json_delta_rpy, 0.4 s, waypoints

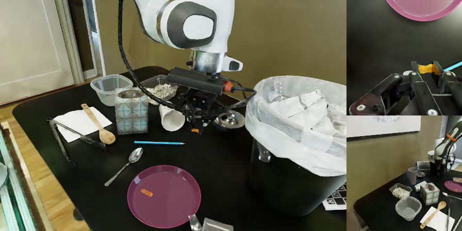R 508 -181 127, -11 -6 -99, -37 93 -2, 24. Camera 119 -501 492, 57 61 -55, 75 -66 4

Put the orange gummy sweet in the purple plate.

{"arm": {"position": {"x": -148.1, "y": -4.5, "z": -42.3}, "rotation": {"roll": 3.5, "pitch": -5.7, "yaw": -2.8}}}
